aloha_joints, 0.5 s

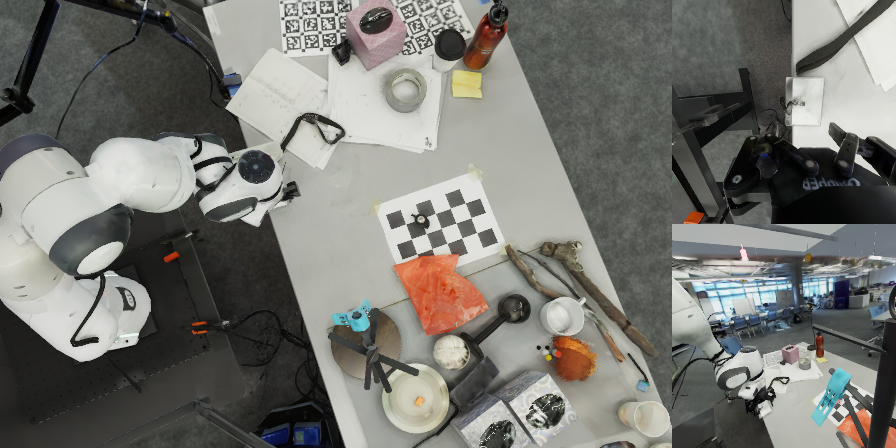R joints 29 19 -13 -147 15 164 98, 424 103 35, -3 0 -100, 100 -9 -3, 86. Camera 470 -233 1465, 6 16 -99, 92 -38 -1
[0.515, 0.340, -0.232, -2.559, 0.265, 2.855, 1.718, 0.99]

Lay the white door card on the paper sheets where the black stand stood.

[0.471, 0.414, -0.174, -2.552, 0.317, 2.955, 1.681, 0.99]
